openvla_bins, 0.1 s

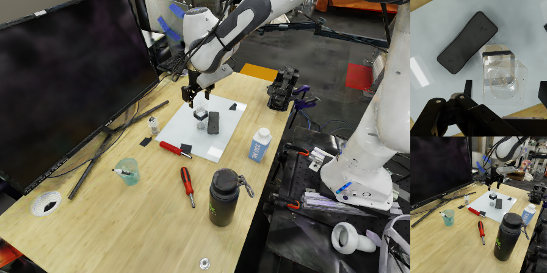R -24 -139 888, 0 67 74, -77 47 -43, 78. Camera 717, 0 -67 -74

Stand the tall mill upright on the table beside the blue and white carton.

128 129 129 128 128 128 229
